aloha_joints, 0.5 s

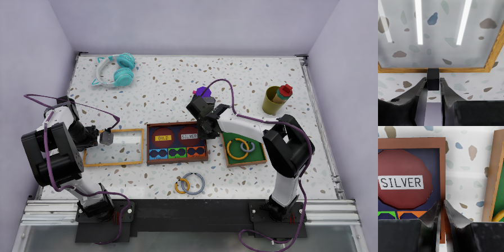R joints 44 106 70 -35 15 37, 286 -55 41, 40 3 -92, 8 -100 0, 7. L joints 23 93 55 -53 4 109, 240 429 34, -1 -7 -100, -100 -7 1, 16. Camera -170 24 964, 48 -1 -88, 0 -100 1
[0.398, 1.629, 0.956, -0.924, 0.067, 1.900, 0.18, 0.773, 1.848, 1.221, -0.610, 0.262, 0.654, 0.08]

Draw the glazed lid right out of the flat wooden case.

[0.419, 1.630, 0.988, -0.958, 0.074, 1.921, 0.00, 0.773, 1.848, 1.221, -0.610, 0.262, 0.654, 0.00]
